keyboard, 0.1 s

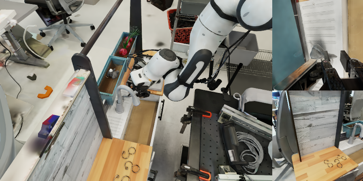R -23 755 589, -44 89 11, 84 45 -30, 27. Camera 945, 0 77 64, 100 0 0

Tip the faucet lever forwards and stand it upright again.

> a2 r1 x1
